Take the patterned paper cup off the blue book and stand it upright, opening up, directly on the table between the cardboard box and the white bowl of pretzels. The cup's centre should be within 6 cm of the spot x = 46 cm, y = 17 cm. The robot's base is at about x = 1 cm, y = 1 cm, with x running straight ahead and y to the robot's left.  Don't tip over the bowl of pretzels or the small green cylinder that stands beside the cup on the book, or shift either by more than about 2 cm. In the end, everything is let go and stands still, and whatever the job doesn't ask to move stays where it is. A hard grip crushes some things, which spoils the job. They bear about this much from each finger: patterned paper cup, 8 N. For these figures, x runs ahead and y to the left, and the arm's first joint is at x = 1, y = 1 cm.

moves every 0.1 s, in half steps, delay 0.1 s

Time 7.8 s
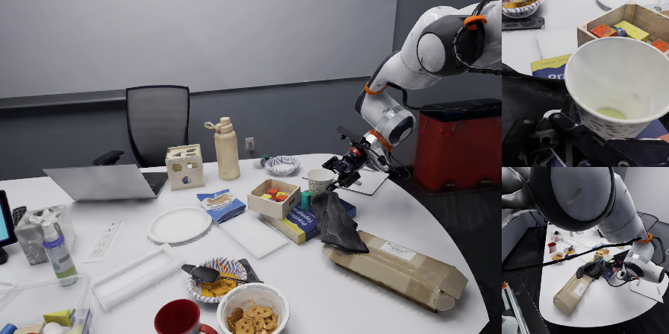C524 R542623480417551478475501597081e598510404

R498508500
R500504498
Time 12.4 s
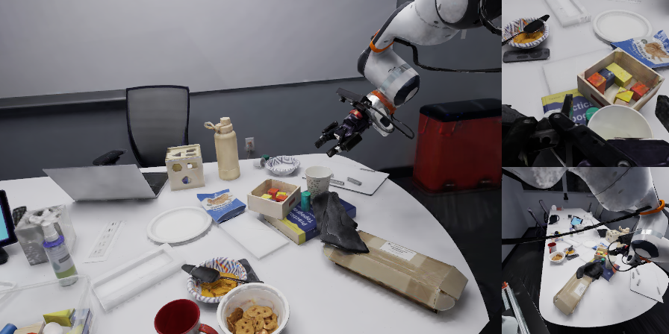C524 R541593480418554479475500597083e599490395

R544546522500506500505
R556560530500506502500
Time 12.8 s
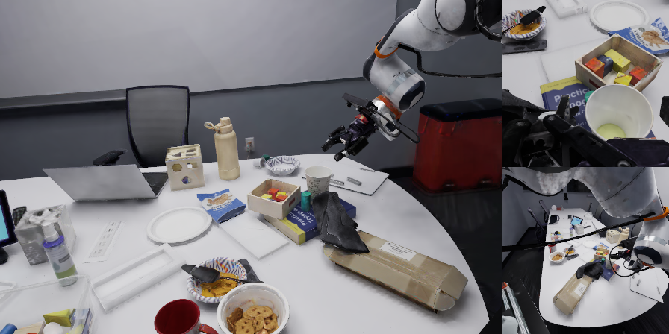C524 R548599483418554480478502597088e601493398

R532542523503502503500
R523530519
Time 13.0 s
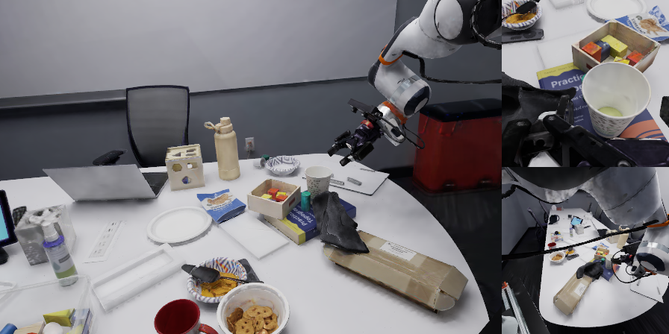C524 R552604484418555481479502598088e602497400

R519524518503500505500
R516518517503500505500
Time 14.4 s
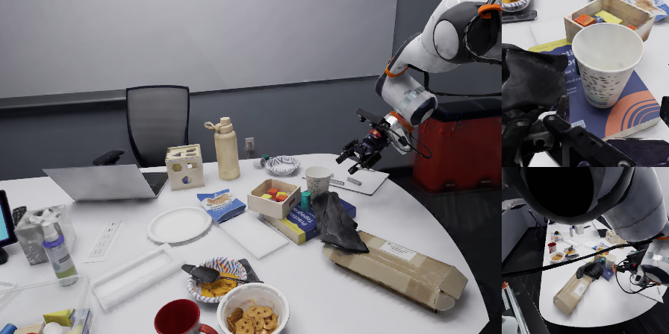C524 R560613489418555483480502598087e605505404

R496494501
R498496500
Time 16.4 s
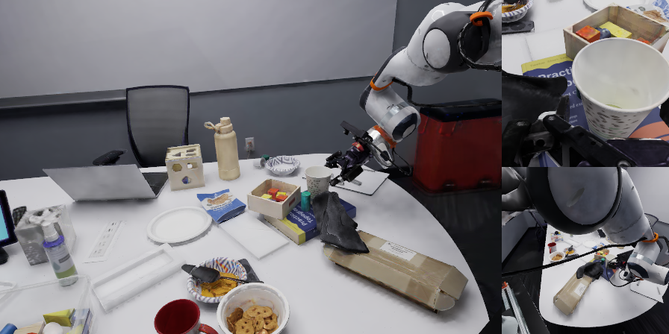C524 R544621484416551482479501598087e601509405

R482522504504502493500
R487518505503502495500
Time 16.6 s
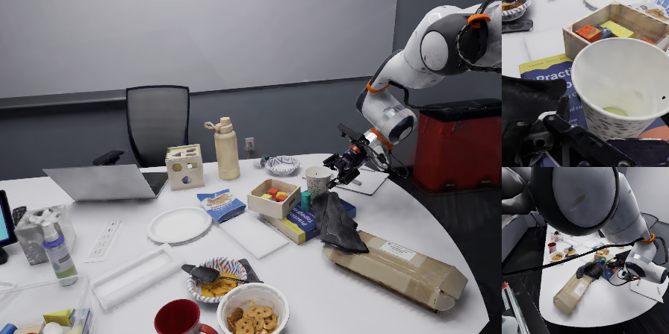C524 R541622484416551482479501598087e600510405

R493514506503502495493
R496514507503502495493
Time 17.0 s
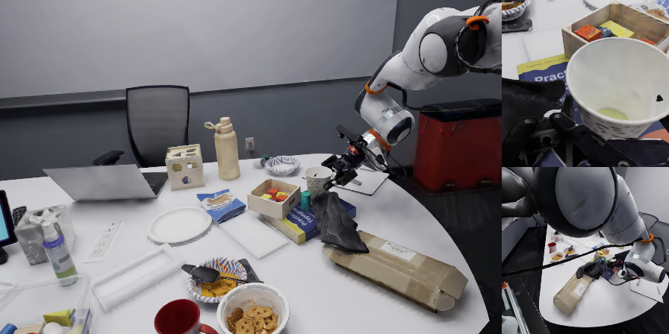C524 R541623484416551481479501598080e599511405

R499510504503502495500
R499508504503502495500
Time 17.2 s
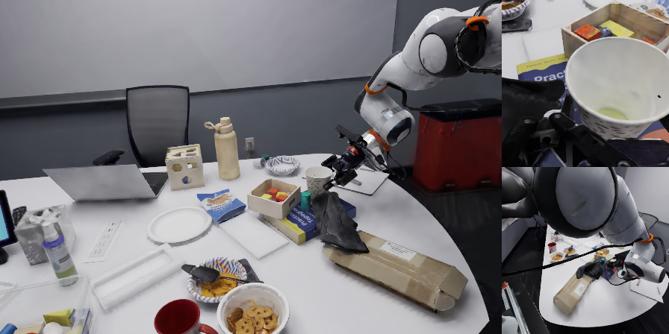C524 R541623484416551482479501598081e599511405

R499508502503502495500
R498506500
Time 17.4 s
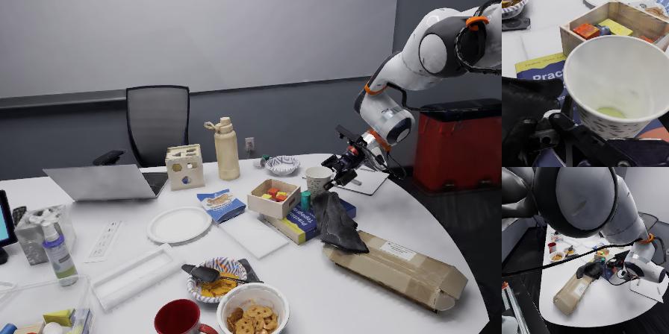C524 R541623485416552482480501598081e599511405

R498504499
hold
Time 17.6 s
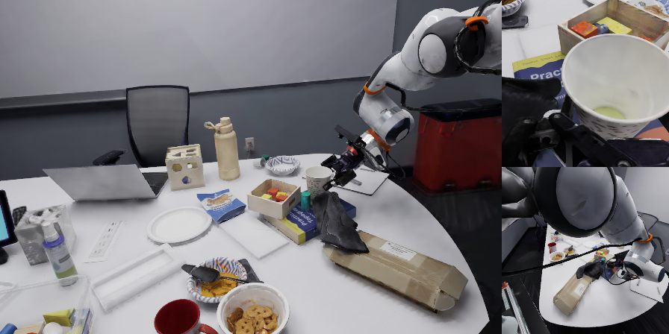C524 R540624485417552483480500598081e599511405

R503490497
R505478497
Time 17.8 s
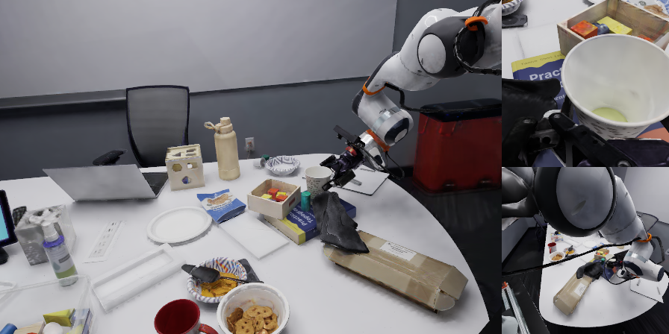C524 R540624485417553483480500598081e598511405

R505458497
R505436497
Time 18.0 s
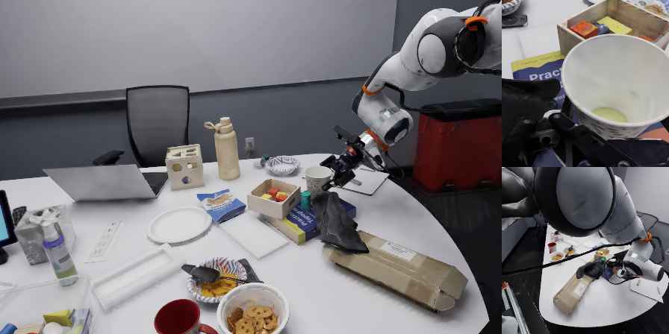C524 R540624485417553483480500598081e598511404

R507404494
R508380490
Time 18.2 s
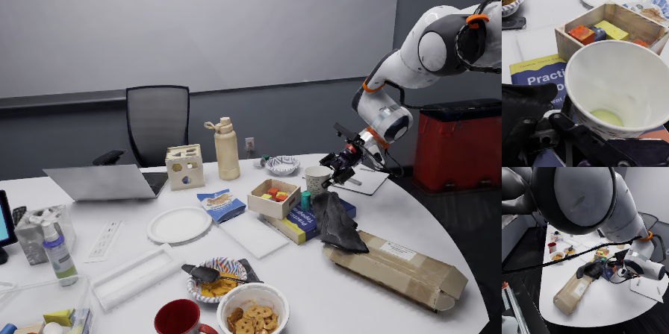C524 R539621486417553484480498598081e599509404

R508366484495500497500
R510358475493498496500
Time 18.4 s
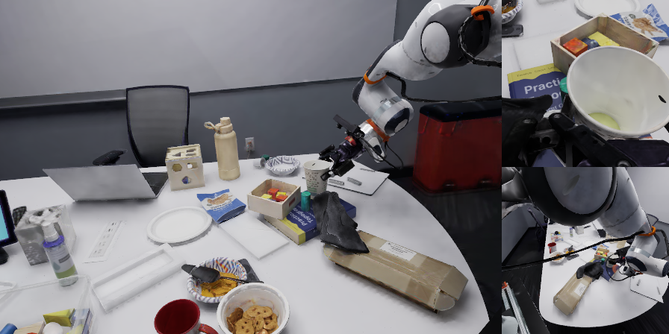C524 R539613488416552486481496598081e599505403

R513374466491498496500
R514394462489496496500
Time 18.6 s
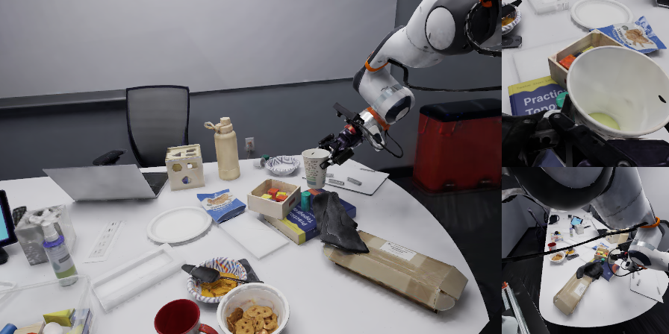C524 R539604489416553487482496598081e599500400

R515432461489496496500
R515462461489496496500
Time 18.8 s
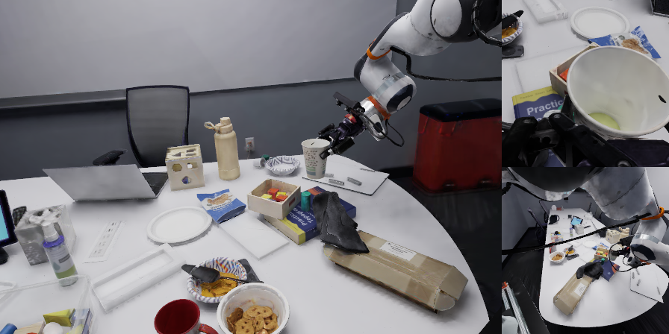C524 R538596489416553487482496598081e599495398

R514484464491496496500
R513492466491496496500
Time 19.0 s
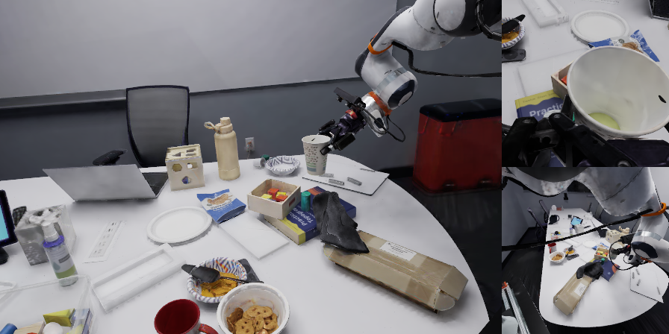C524 R539594489416552487482496598081e600493397

R511490469491496496500
R512486472491496496500
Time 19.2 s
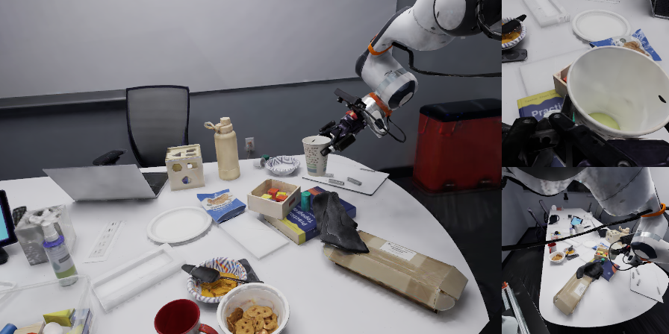C524 R539595488416553486482497598081e600493397

R509484477493496497500
R507486486
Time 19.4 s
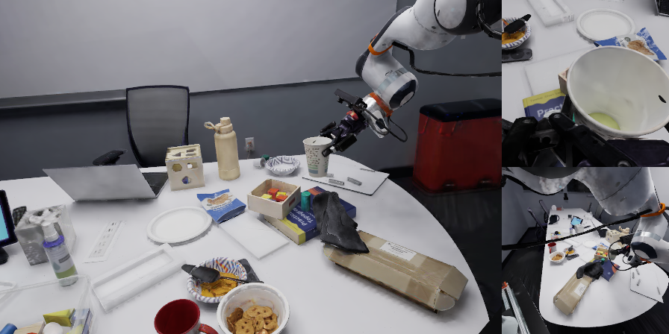C524 R540594486417553484481499598081e600492397

R504490491
R501498496
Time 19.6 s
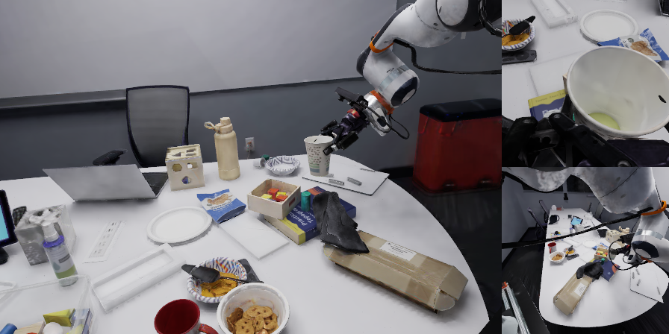C524 R540593485417553483480500598081e600491396

hold
R498504500
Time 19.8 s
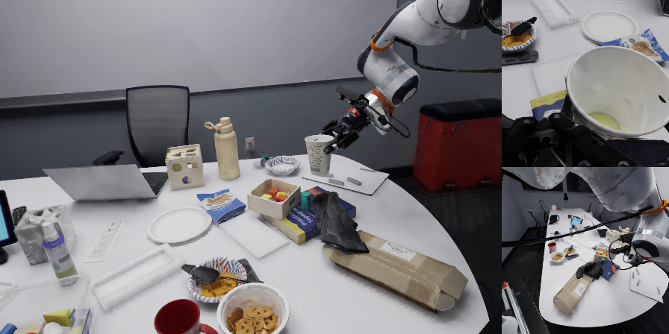C524 R540592484417553483480500598081e600491396

R499504502
R499504504
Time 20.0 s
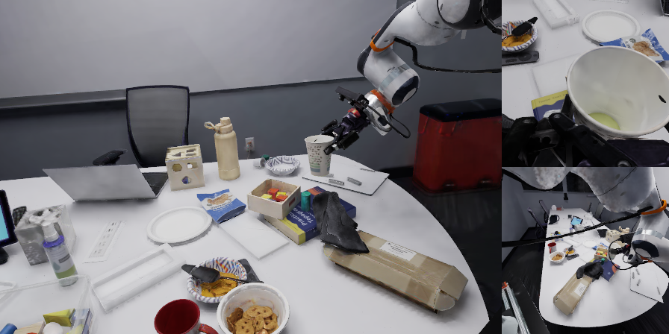C524 R540593484417553483480500598081e600491396

R499502504
R499502504
R499502504
R499502504
R499502504
R499502504
R499502504
R499502504
R499502504
R499502504
R499502504
R496494482
R490486459
R485480429
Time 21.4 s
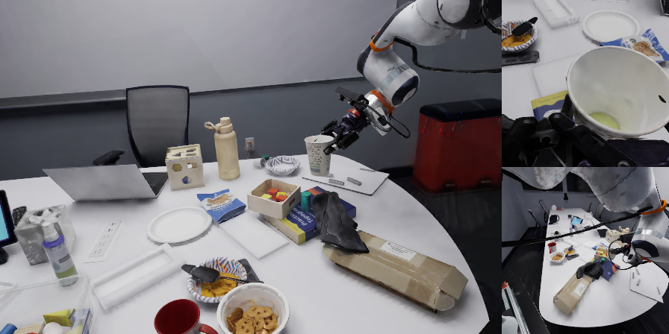C524 R540593484417553482480501598081e600490395

R482474406
R480470392
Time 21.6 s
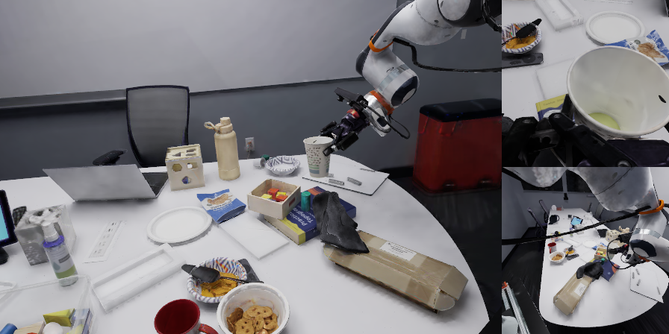C524 R539592480417553481479502598081e599489394

R483472385
R484476382504506501500
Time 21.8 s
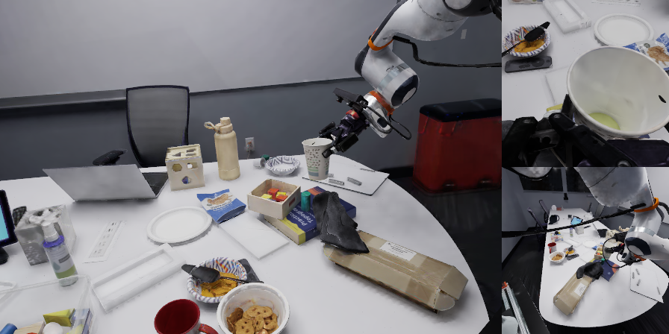C524 R537591474418553480478503597081e599485391

R484482382504506501500
R484484380505506503500
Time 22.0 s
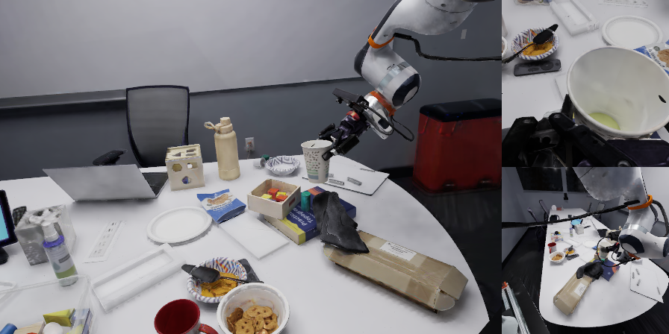C524 R535590467418553479477503597081e598480387

R484486380507506503500
R484486382507506503500
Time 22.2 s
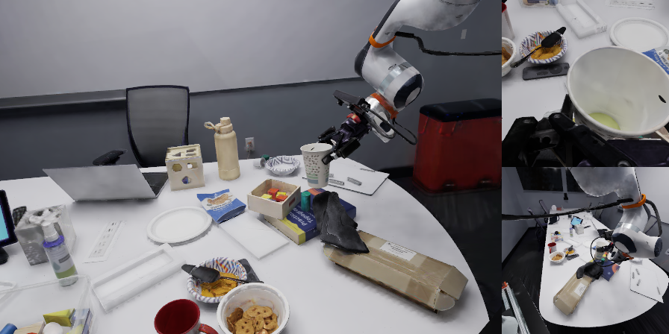C524 R534590460418553479478503597081e598476383

R484486382506506501500
R486486382506506501500
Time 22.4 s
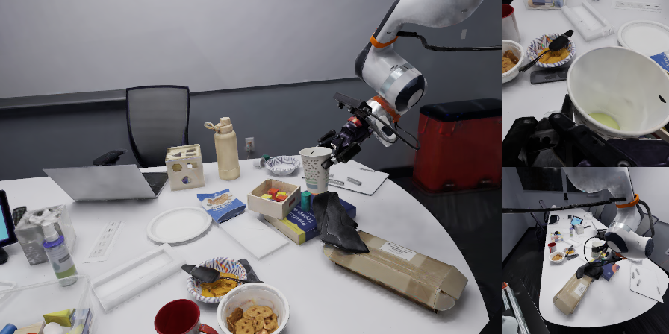C524 R532590452418553480478503597081e598473379

R487486384506506501500
R487486384506506501500
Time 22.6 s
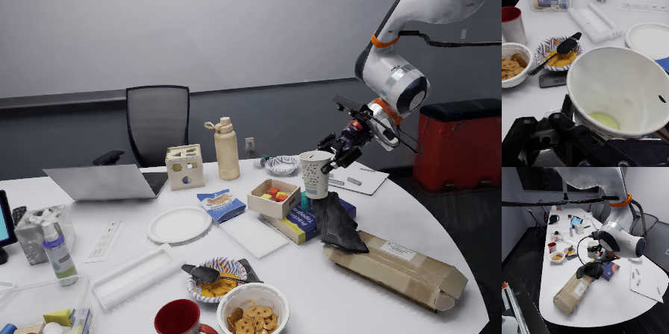C524 R530590445418553480478503598081e599470375

R489488383506504501500
R489488385506504501500
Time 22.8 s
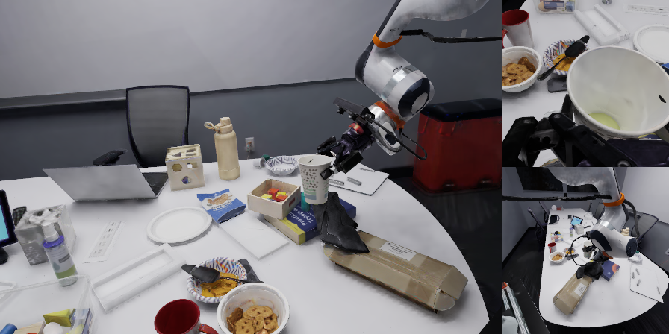C524 R528590438417553480478503598081e599467372

R490492387506504499500
R490494387506504499500
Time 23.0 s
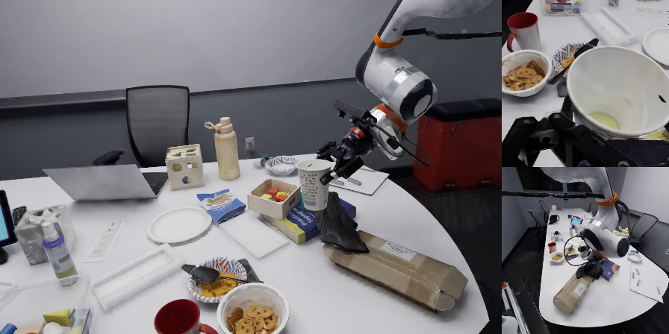C524 R527590430417552480478503598081e599465368

R492496387506504499500
R492510391506504499500
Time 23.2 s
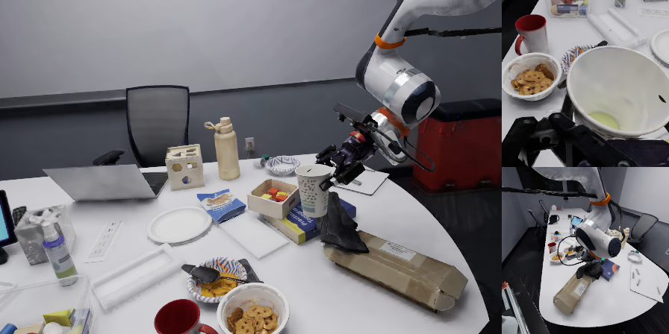C524 R525590423417552480478503598081e600463365

R495522394508504498500
R496530398508504498500
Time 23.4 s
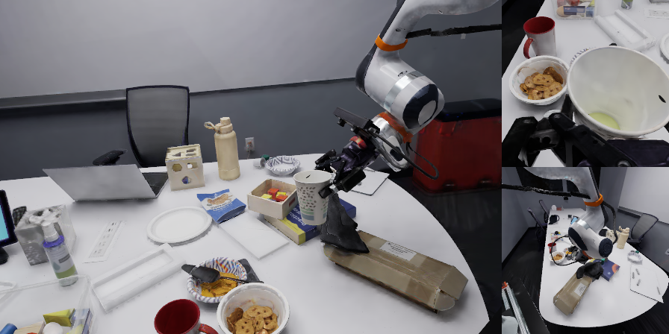C524 R523591416417552480478503598081e600461362

R499548410508504498500
R502562421506504499500
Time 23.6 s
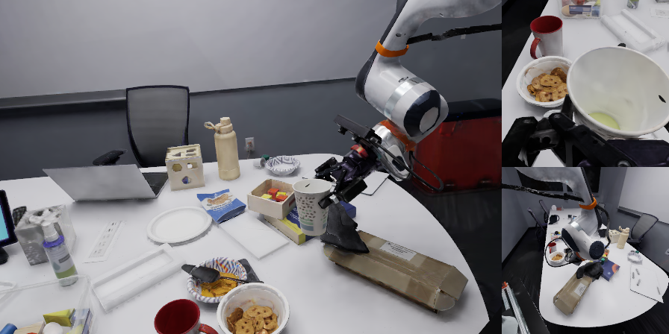C524 R522594409417552480478503598081e599461360

R503572434505504497500
R505588452505502497500
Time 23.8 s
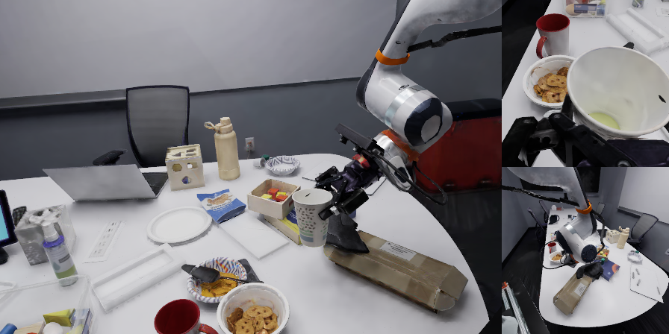C524 R521597403416551481479502598081e598461360

R506600464505502497500
R506608474505502497500
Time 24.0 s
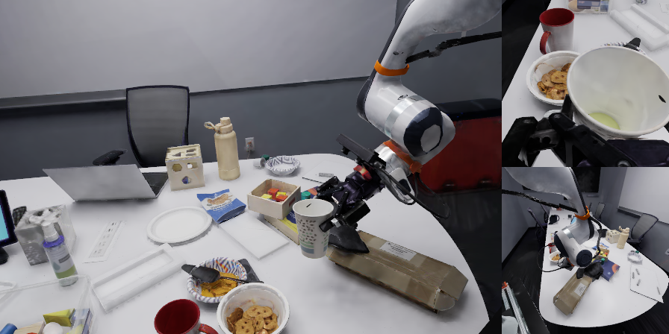C524 R521603400416552481479502598081e595463363

R503610485
R498604492
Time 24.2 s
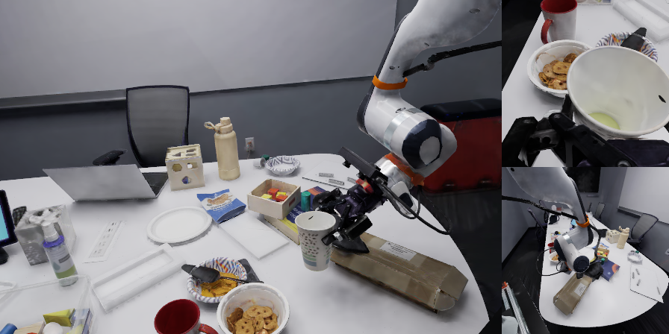C524 R522610398417553482480502598081e592466367

R495590497
R493576497
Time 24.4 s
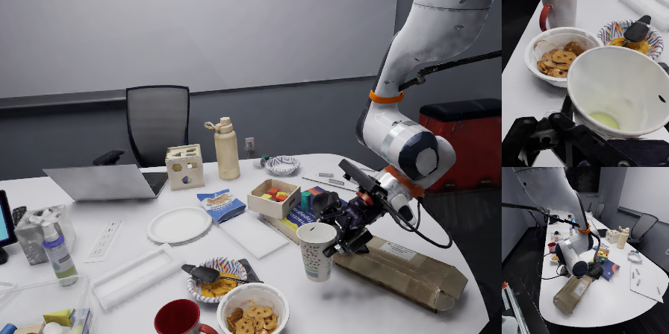C524 R522617397417553482480501598081e589471371

R494562499
R494550499
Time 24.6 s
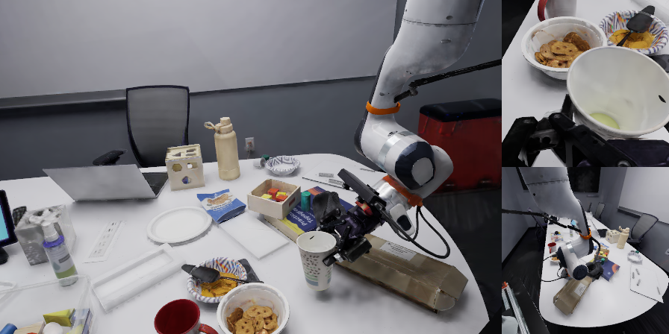C524 R522623397418554482480502598081e586475375

R494536499
R495528497
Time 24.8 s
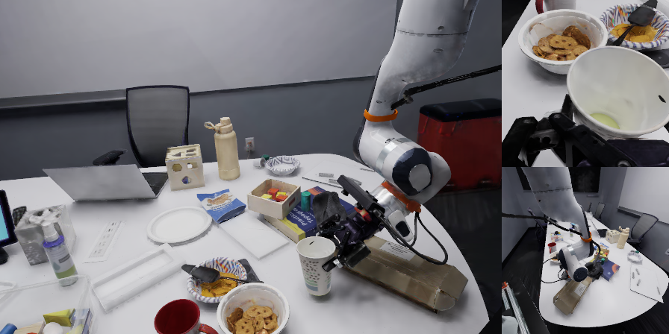C524 R522626397418554482480502598081e585477377

R495524497
R497518497
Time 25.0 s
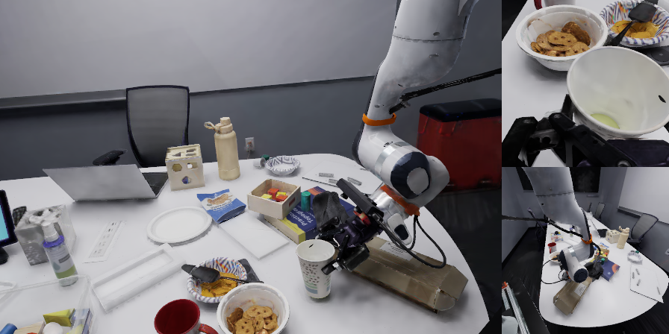C524 R522628398418554482479502598081e584479378

R497516497
R499514494
